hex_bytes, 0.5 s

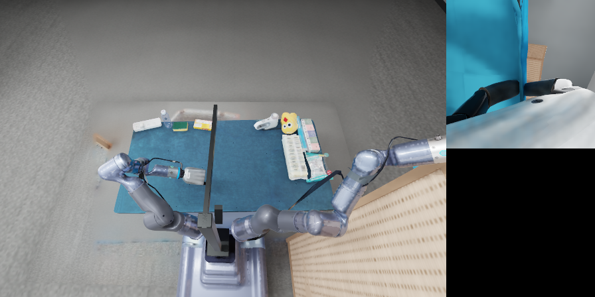R 629 361 190, 93 31 -21, 31 -95 -2, 0, tips 15 98 112, 1 103 143, -5 80 82, -21 78 76, -36 78 70. L -148 1096 412, 11 99 6, 99 -10 -12, 53, tips -9 84 134, 3 131 153, 12 75 84, 26 81 77, 40 82 66. Camera 1375, -2 87 49, 100 2 0

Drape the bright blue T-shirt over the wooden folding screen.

25977471F7E1902801FFF80080080080080080080080080080080080080080080080080080080080080065B800800800800800800800800800800800800800800800
